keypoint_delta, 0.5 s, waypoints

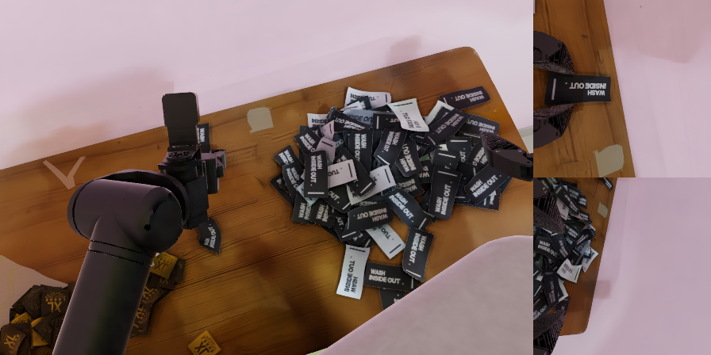R 322 651 325, -41 60 69, 85 -1 52, 92. L -119 879 362, -3 82 57, 100 0 6, 38. Camera 890, 0 94 34, 100 0 0

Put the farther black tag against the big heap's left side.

L501481497482502497514502499
